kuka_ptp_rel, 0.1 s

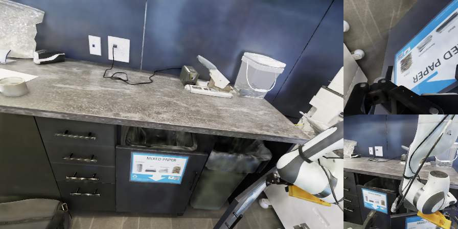R joints -45 64 5 -114 -2 194 -19, 450 -346 -208, 24 -11 -96, 39 92 -1, 88. Camera 121 341 391, 81 -25 -53, -18 -97 18

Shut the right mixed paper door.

PTP_REL {A1 0.11, A2 0.74, A3 0.64, A4 0.84, A5 -0.85, A6 0.75, A7 -0.61}
GRIP(88.2)
